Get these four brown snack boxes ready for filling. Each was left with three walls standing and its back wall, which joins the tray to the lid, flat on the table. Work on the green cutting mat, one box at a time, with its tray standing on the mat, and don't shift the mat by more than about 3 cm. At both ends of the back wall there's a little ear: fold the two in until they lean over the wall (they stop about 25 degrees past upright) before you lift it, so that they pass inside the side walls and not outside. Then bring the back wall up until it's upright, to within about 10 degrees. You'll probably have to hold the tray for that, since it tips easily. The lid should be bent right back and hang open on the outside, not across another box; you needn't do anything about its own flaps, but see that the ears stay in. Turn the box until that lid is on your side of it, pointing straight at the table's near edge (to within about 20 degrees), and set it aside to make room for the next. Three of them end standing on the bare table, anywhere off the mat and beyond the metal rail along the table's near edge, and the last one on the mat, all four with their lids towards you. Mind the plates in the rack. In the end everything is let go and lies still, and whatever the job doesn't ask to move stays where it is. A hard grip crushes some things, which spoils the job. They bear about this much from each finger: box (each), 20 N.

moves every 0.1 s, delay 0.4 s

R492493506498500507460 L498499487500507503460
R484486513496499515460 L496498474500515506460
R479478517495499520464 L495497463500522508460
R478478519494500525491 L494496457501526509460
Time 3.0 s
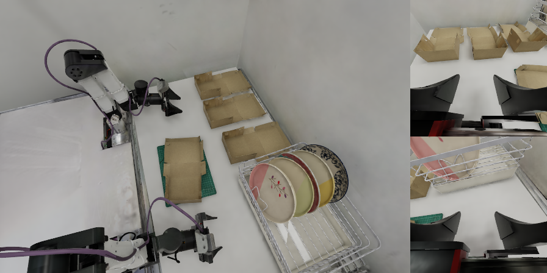C557 R511690269595525521518515403090 L468686417597516518519497402090

R471503512490502535494 L494503454501528513460
R465519508487503540500 L494506452502529514473
R463518505487503539500 L493505452502530514494
R464510506489504535500 L492505453503530514500
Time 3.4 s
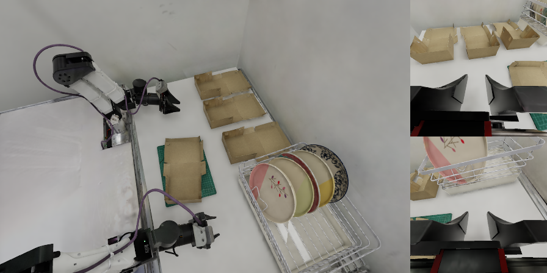C557 R509678275593526525521516404047 L467684411598519508508497400040

R467501506491504531500 L491503454504529513500
R469500507491504530500 L490501454505529512500
R469499507492504529500 L489499454505529510500
R470498509492504529500 L489498455506529509500
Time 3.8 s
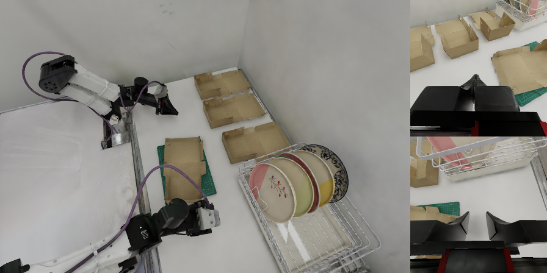C557 R500678281577560522518513402044 L465685396593531480480497402002

R469498510493503529500 L489498456506529508500
R469497512494502529500 L489498456507529508500
R468498512494502529500 L489499457507528509500
R467498513495502529500 L489499458507528508500
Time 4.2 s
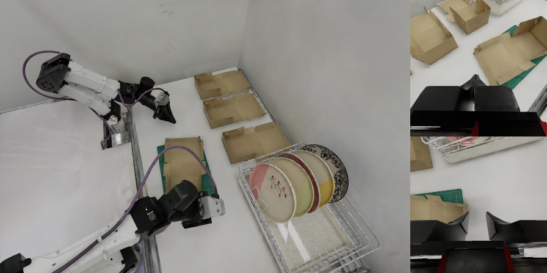C557 R494678285559580516514509401044 L463685383581542459455498411002

R466500513495502529500 L489498458507528507505
R466501513495502529500 L488499459508528507500
R466507514495502529500 L488499459508528506500
R466512515495503529500 L488498459508528505500
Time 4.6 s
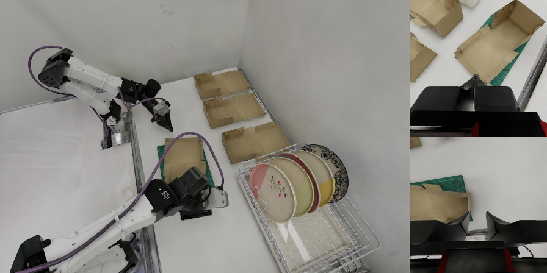C557 R488677290536593510511506401044 L461685370563552443433499425002

R473509510497502521500 L488500461508527504500
R480502506498502513500 L488501462509527504500
R488493502500502506500 L490504464509526503500
R493491502500501503500 L492505468509523502500
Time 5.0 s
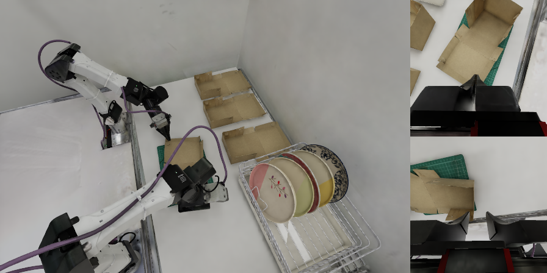C557 R481681295511599506508505400044 L458685357543561433416499446002

R494491501 L493506476507519501500
R495491501 L494506483506515501500
R496492501 L497506488505512500500
R497495500 L499505489504510499500
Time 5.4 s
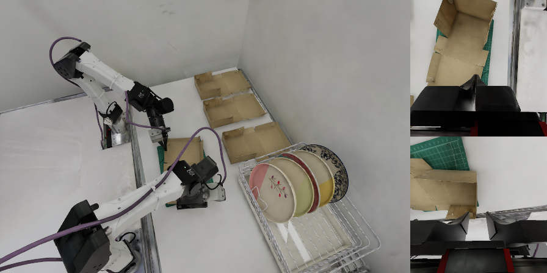C557 R478683296502600504507504400044 L455687346524567430406499467002

R498497499 L499504490503509499500
L499502491502508499500
L501501491502507499500
L501501491502507499500
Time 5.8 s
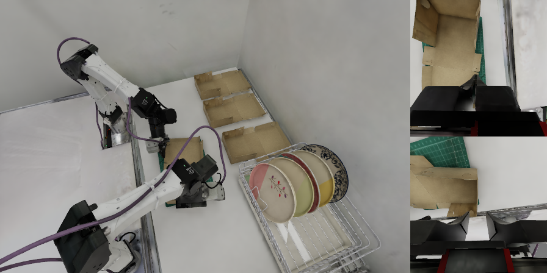C557 R476682297500600504506503400044 L453690340512572431402499482002

L501502491502506500500
L501500493501505500500
L501498496500504500500
L501496498500503499500
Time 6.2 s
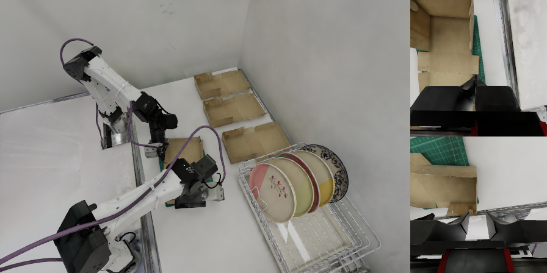C557 R476681296500600503506503400044 L452692338508573433401499487002

L501495498
L502495498
L502495498
L502496498
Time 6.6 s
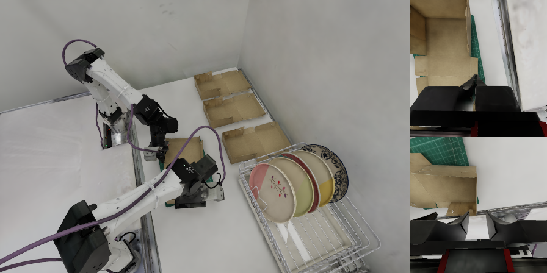C557 R476681296500600503506503400044 L452694336505575434400499491002

L500498498
L498500499
L498501500
hold
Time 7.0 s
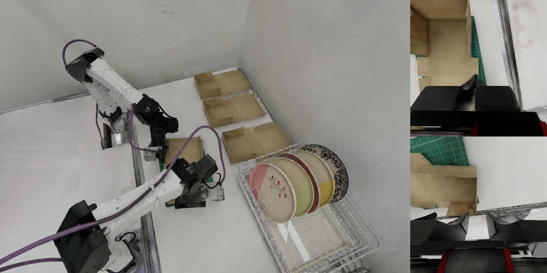C557 R476681296500600503506503400044 L453693336506575434400500492002

hold
hold
R501512502 L487504491
R500524503 L475508483
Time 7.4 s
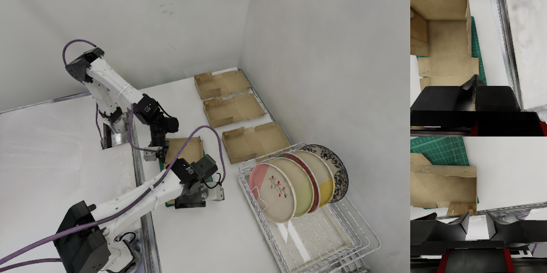C557 R476681296500600503506503400044 L453693336505575434400500493002

R499524502 L476508484
R495534499498501502495 L483517486499498500500
R494539498498501503495 L499522488499496498500
R494543498497502503490 L508527492499495497500
R494543498497501504490 L509532493500495499500
R495533498497501503490 L508524497500495499500
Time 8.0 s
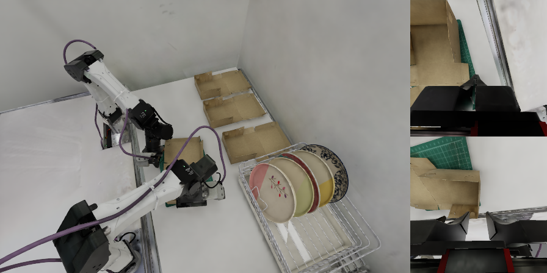C557 R477684298503600506507505400043 L444696331499575434400497499002

R495524497497501503490 L507512500500495498500
R494517496497501503490 L505504502500496498500
R492516494497501504490 L503503503500496498500
R491516493496501505490 L502503503501496499500
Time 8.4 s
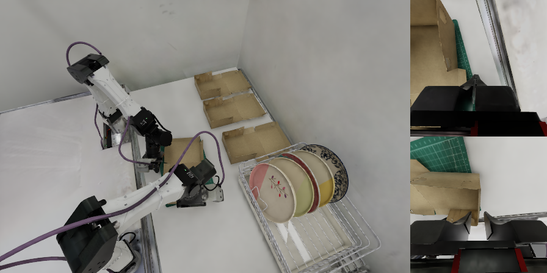C557 R477692298502600506506505400030 L445704328500574433400497498002

R490516492496501505490 L501504504501496499500
R491514492496501505492 L501503504501497500500
R494509495497501503494 L501502503
R497503498499500501495
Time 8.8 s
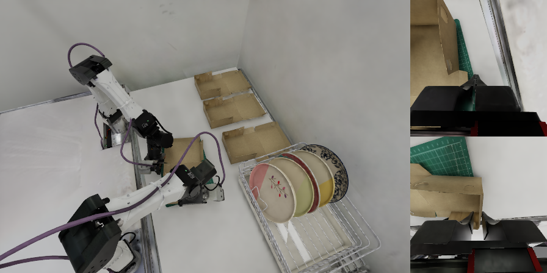C557 R478693299504600507506507400017 L447704327502574432400499497002

R499500500500500500495
hold
hold
hold
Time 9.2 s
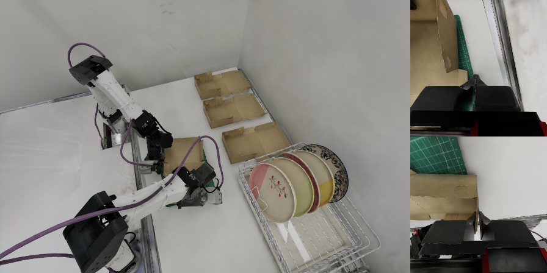C557 R475697297500600503505503400004 L447705328503574433400499495002

hold
R500500500 L510493507
R500501500 L520487513500499500500
L529487514
L534487509
L531493503499504499500
L523502501500505501500
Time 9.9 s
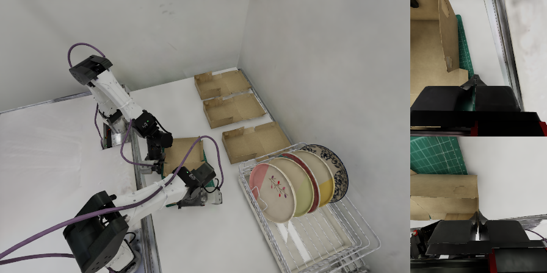C557 R475697297500600503505503400002 L448705329504575434400499493002

L507489499499506502500
L502473498499505498500
L502470498499504496500
L516471499499503497500
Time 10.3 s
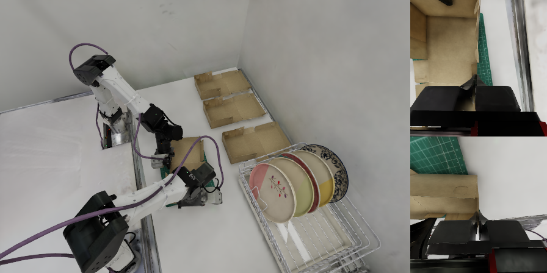C557 R476697297500600504505504400002 L458701333506574433401499490002

L531475501
L535483502500502500500
L537495504
L532504503501503505500
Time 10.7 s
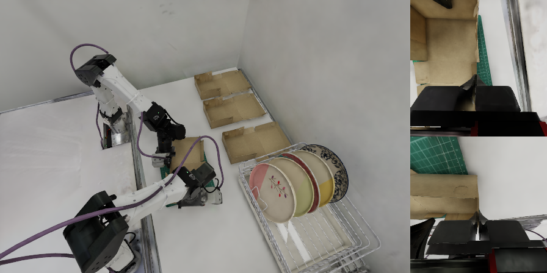C557 R476697297500600504505504400002 L458698333504575433400498492002

L536505500500504504500
L527502499499504503500
L527501499499504502500
L529500499498505503500
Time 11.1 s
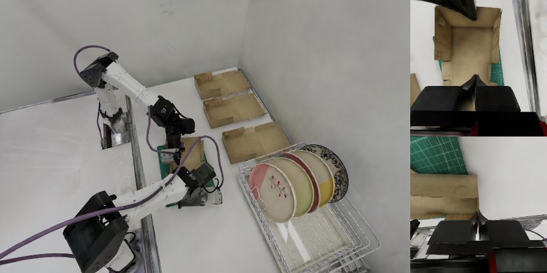C557 R476697297500600504505504400002 L472692334508575434401502490002

L538500498498505502500
L529502499498504503500
L525504500499504504500
L526502499498504504500
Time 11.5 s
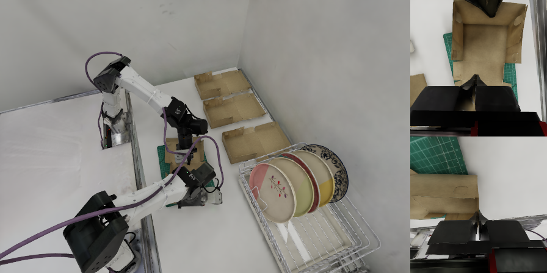C557 R476697297500600504505504400002 L483693334508575435401502490002

L537500497498504503500
L526503499498504503500
L509520497499504505500
L494534493499505507500
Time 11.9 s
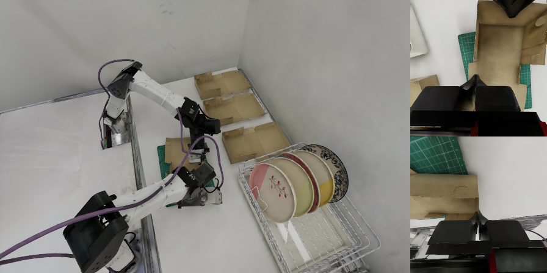C557 R476697297500600504505504400002 L496693334508575435401502490002

L493531490498505505500
L492534488498505504500
L491532486497504502500
L483514492497504500500
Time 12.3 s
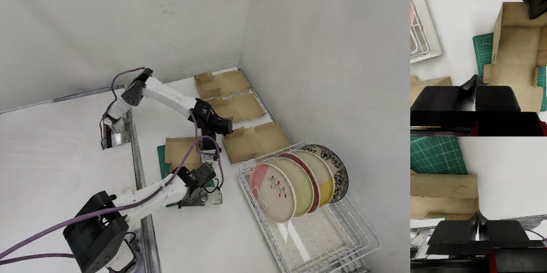C557 R476697297500600504505504400002 L504696334508576435401502490002

L477498500497503499500
L470488499496504499500
R500500500 L500500500500500500500
L500500500
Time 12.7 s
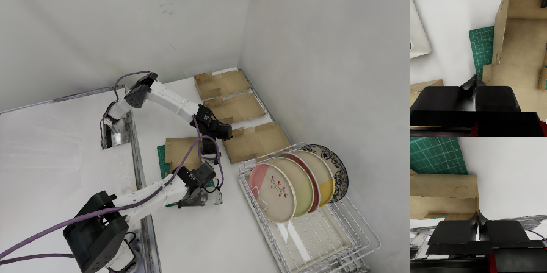C557 R476697297500600504505504400002 L502705335506576436400499490002

L508503498
L500509499501500503500
L495508501501500504500
L496506500501500504500
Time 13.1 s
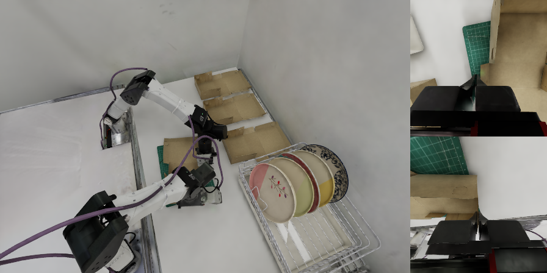C557 R475697298499600504506504400002 L502703335508575435401503490002

L496506500501500504500
L496506500501500503500
L498504500
hold
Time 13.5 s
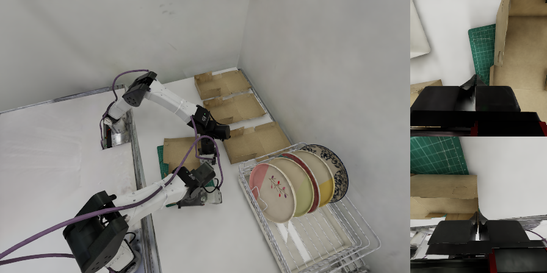C557 R475697298499600504506504400002 L503704335508575435401503490002

hold
L501499499
L501499499
hold
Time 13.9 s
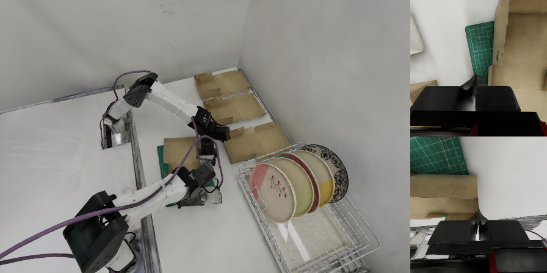C557 R475697298499600504506504400002 L502706335506576436400500490002

hold
L491491496497502499500
L482482493495504499500
L471483493496504499500
L461482493496503499500
L463483493496503498500
L469484490495502496500
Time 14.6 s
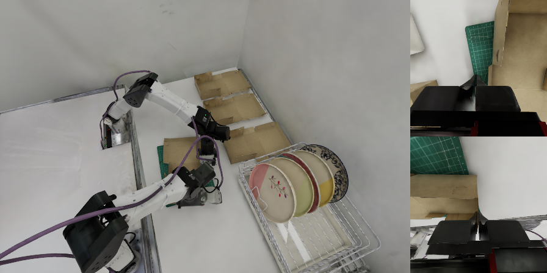C557 R475697298499600504506504400002 L502705335506576436400500490002

R502500501 L487479493496501497500
R502500501 L494477497497501500500
R502500501 L496466501497501502500
R502500501 L498455504497501500500
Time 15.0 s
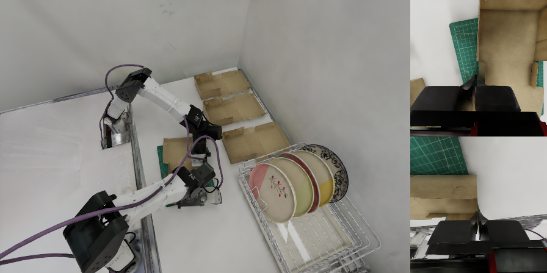C557 R475697297499600504505504400002 L492704336506576435400500491002

R502500501 L498463517500502500540
R502500501 L499473532503502501540
R502500501 L501480536503502500540
R502499501 L499492537504502500515
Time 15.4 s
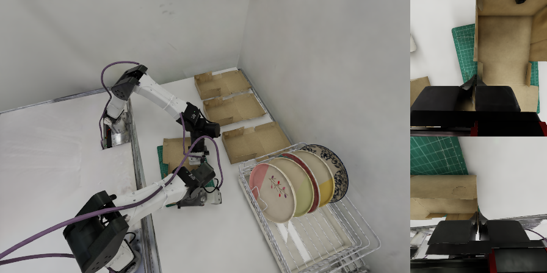C557 R475697297499600504505504400002 L492700336506576435400500491002

R502500501 L495503531505502500511
R502500501 L492508525506503500500
R502500501 L493510522505503499500
L492511520504503500500
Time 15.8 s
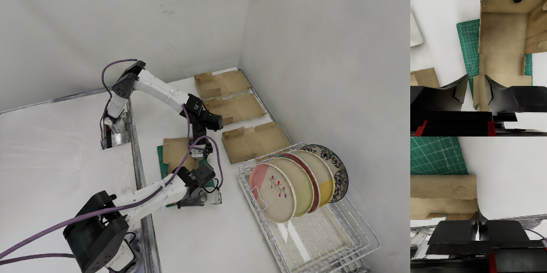C557 R475697297499600503505504400002 L493695344505577437401498490053

R502499501 L492513516503502500500
L493513512502502500500
L493514508
L495513506501502498500
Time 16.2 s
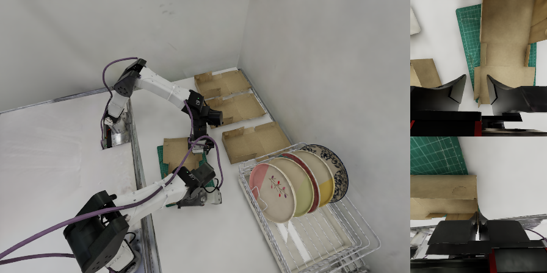C557 R475697297499600503505503400002 L493697349504580440400498491055

L497513506501502498500
L498514506501502498500
L499510505501502497500
L499509505
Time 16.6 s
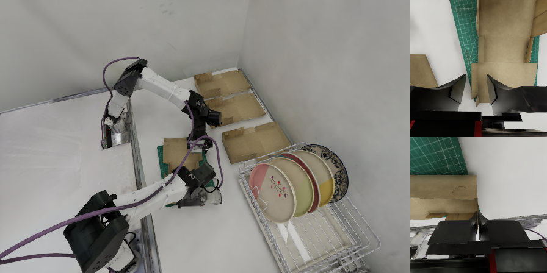C557 R475697297499600503505503400002 L491700351503581441400497491055

L497509505
L498506504
L498506504
L497506504
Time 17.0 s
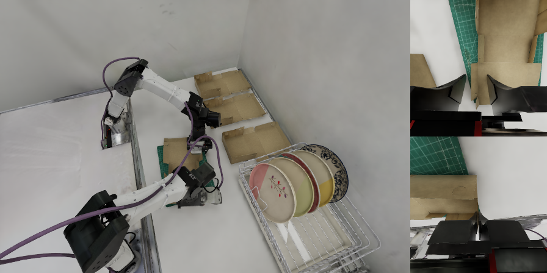C557 R475697297499600503505503400002 L491701352504581442400498491055

L497505504
L499502503
L501499502
L501498501
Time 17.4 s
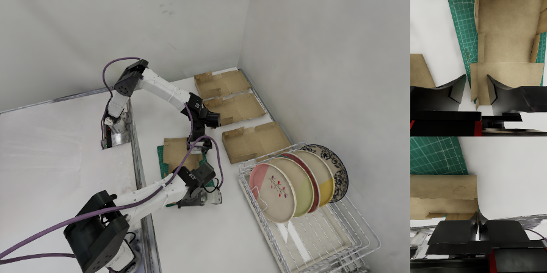C557 R475697297499600503505503400002 L491703352504581442400499492055

L501498500
hold
L500498500
L500498500
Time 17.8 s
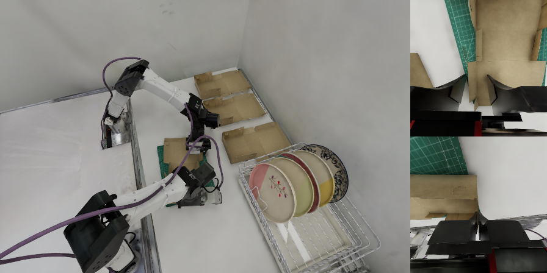C557 R475697298499600503505503400002 L491704353504582442400499493055

L500498500
L500498500
L500498500
hold
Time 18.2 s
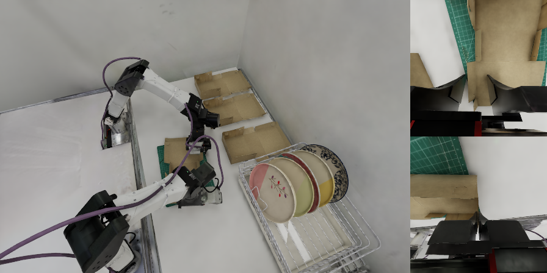C557 R475697298500600504505504400002 L491704353504582442400499493055

L502498500500496500460
L504498500500493500460
L504498500500490500460
L502498500499488501488
L503496500499489500493
R498500499 L503496499500490500500
R498500499 L503496499500492500500
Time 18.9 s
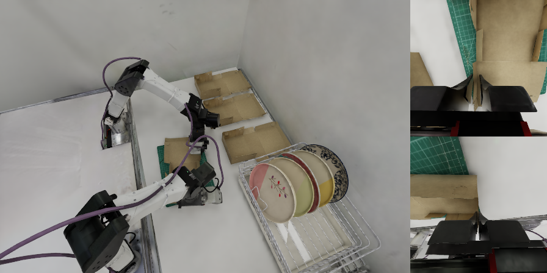C557 R476697298500600504505504400002 L491705353505582443401499490012

R498500499 L503496499500493500500
R498500499 L504487497500494499500
R498500499 L506477495500495498500
R498500499 L506469492498496497500
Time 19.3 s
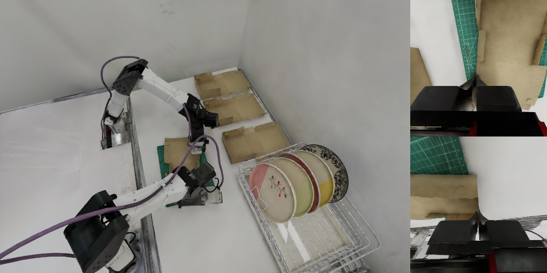C557 R476697298500600504506504400002 L491704353508581443401499485003

R498500499 L506461489495497497500
R498500499 L505459483491497496500
R498500499 L504459477488498497500
R498500499 L505463470484498496500
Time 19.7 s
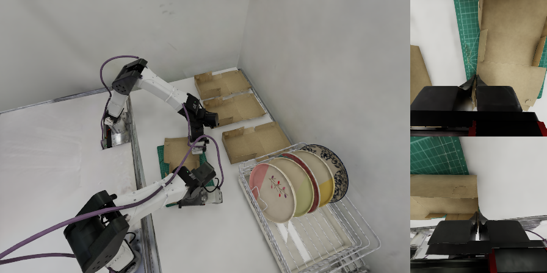C557 R476697298500600504506504400002 L491703353509582443402499482004

R498500499 L505467465481499496500
R498500499 L505474469483499496500
L505481468483499496507
L505486470483500497500
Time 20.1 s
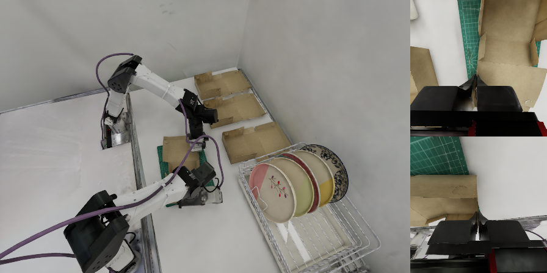C557 R476697298500600504506504400002 L491697351511579440402500481004

L505490471485500497500
L505493474486500497500
L505495477489500497500
L504497480490500497500
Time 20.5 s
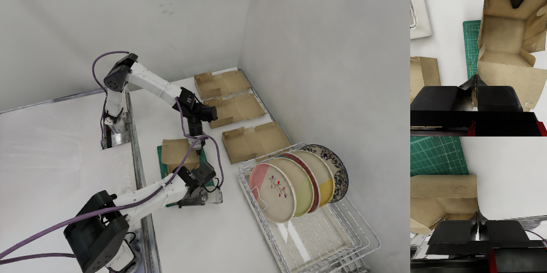C557 R476697298500600504506504400002 L492691344515570430402500480005

L504501485492499498500
L504504488493499498500
L504505491495499499500
L504504494497499499500
